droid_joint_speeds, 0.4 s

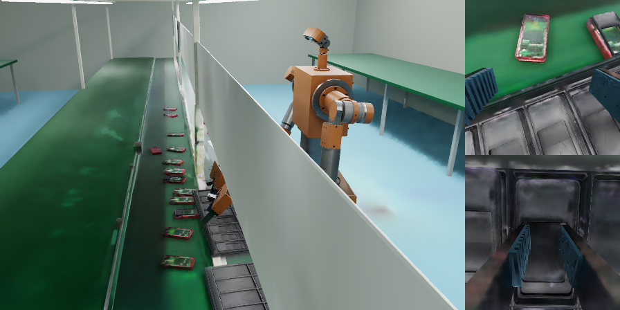R joints 121 -109 -104 -75 -13 92 10, 472 -57 18, 30 3 -95, 14 -99 1, 27. L joints -96 -79 137 -117 11 80 -35, 508 227 79, 62 -15 -77, -24 -97 -1, 87. Camera 563 1713 879, -10 -93 -34, -99 10 0

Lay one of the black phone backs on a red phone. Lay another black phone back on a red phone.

[0.20, -0.05, 0.10, 0.13, -0.09, 0.07, 0.17, 0.57, 0.00, 0.00, 0.00, 0.00, 0.00, 0.00, 0.00, 0.00]
